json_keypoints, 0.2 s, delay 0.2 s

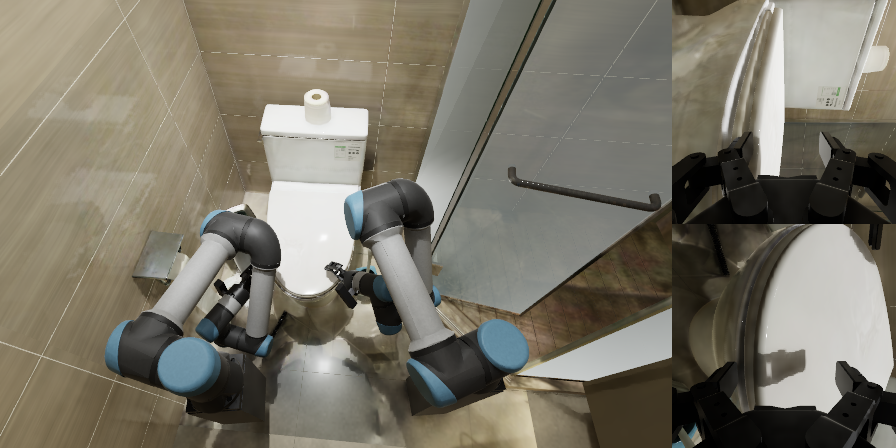R 369 12 440, 49 55 -67, 45 50 74, 85. L 409 273 467, 81 -58 -5, 4 -3 100, 60. Camera -186 43 1641, 55 -4 -84, -6 -100 0
{"right": {"points": [309.7, -53.7, 520.6, 345.3, -14.2, 400.9, 392.8, 38.4, 478.4]}, "left": {"points": [311.7, 342.4, 473.0, 410.8, 271.5, 506.7, 407.5, 273.9, 427.0]}}

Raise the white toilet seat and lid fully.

{"right": {"points": [315.9, -49.8, 522.8, 352.6, -10.4, 403.4, 399.8, 41.8, 481.2]}, "left": {"points": [311.7, 342.5, 473.0, 410.8, 271.6, 506.9, 407.6, 274.0, 427.0]}}
